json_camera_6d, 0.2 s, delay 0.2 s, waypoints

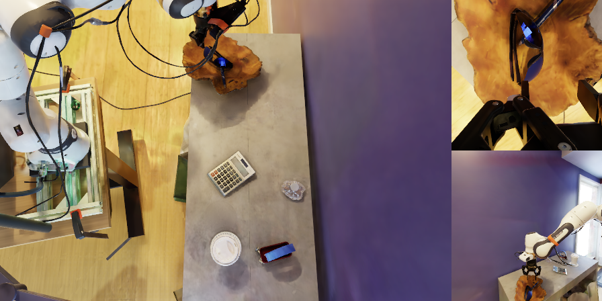R -66 -391 1200, 0 29 96, -62 75 -23, 56. Camera 1192, 0 -30 -95
{"arm": {"position": [-0.066, -0.391, 1.200], "rotation": [0.782, 0.594, -0.186, -0.623, 0.749, -0.227], "gripper": 0.056}}

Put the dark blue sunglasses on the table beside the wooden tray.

{"arm": {"position": [-0.050, -0.356, 1.291], "rotation": [0.778, 0.602, -0.183, -0.629, 0.742, -0.232], "gripper": 0.056}}
